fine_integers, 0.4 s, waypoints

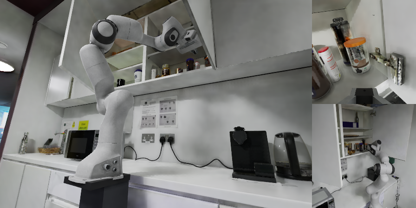R 395 -311 771, 85 -34 -40, -44 -87 -20, 0. Camera -517 -570 158, 82 51 25, 52 -85 3
39534,-31106,77120,24432,-7595,16729,0

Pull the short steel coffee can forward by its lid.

53265,-33282,82200,20136,-13392,17282,0
